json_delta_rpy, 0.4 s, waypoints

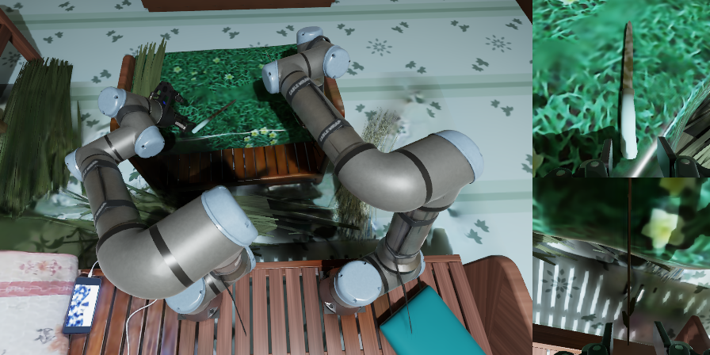R 507 -169 235, -38 -12 -92, 29 -96 0, 38. L 544 264 251, 41 -40 -82, -69 -72 0, 41. Camera -110 14 1075, 46 -1 -89, -4 -100 -1

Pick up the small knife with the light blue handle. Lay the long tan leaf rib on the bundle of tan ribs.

{"right": {"position": {"x": 14.1, "y": 8.1, "z": -19.5}, "rotation": {"roll": -0.2, "pitch": 1.4, "yaw": 0.1}}, "left": {"position": {"x": 21.0, "y": -16.8, "z": -18.0}, "rotation": {"roll": 0.0, "pitch": -0.6, "yaw": -1.6}}}
